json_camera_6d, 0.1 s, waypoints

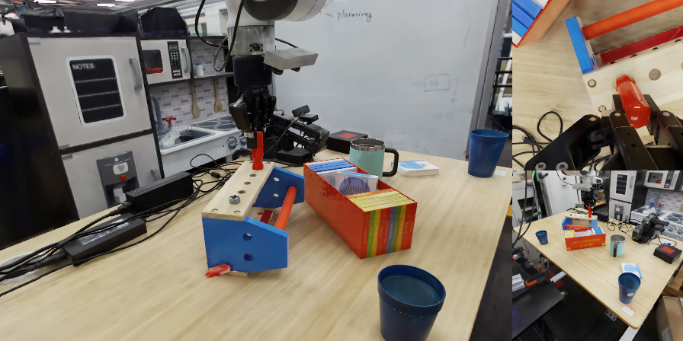R 0 -60 660, 4 94 35, -56 31 -77, 24. Camera 360, -5 -93 -36
{"arm": {"position": [0.000, -0.060, 0.660], "rotation": [0.827, 0.165, -0.537, -0.560, 0.313, -0.767], "gripper": 0.024}}

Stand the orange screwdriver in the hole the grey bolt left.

{"arm": {"position": [0.006, -0.080, 0.649], "rotation": [0.827, 0.159, -0.540, -0.561, 0.314, -0.766], "gripper": 0.000}}
